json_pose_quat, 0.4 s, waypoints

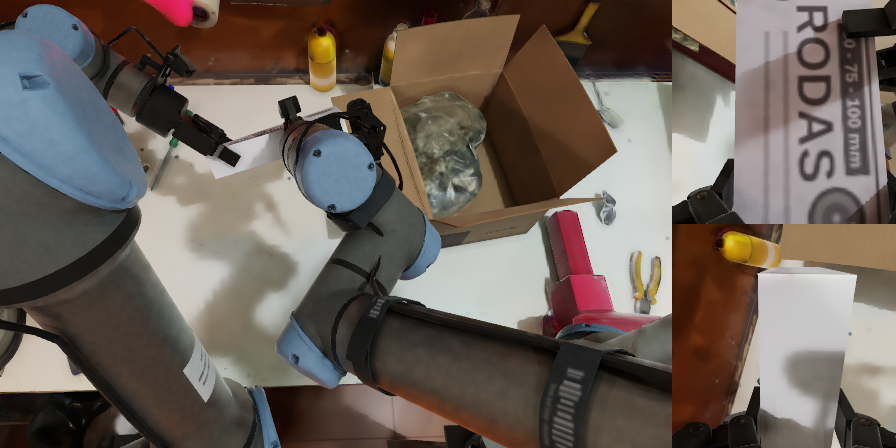R 504 53 336, 68 18 -71, -65 -30 -69, 46. L 502 151 290, -34 -82 -46, -70 -11 71, 84. Camera 72 8 908, 44 -3 -90, -2 -100 2
{"right": {"position": [0.504, 0.053, 0.336], "rotation": [0.286, -0.767, 0.519, -0.247], "gripper": 0.046}, "left": {"position": [0.502, 0.151, 0.290], "rotation": [0.516, 0.741, -0.424, 0.068], "gripper": 0.084}}

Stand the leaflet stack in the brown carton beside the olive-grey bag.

{"right": {"position": [0.505, 0.053, 0.336], "rotation": [0.288, -0.766, 0.519, -0.245], "gripper": 0.005}, "left": {"rotation": [0.516, 0.741, -0.425, 0.068], "gripper": 0.088}}
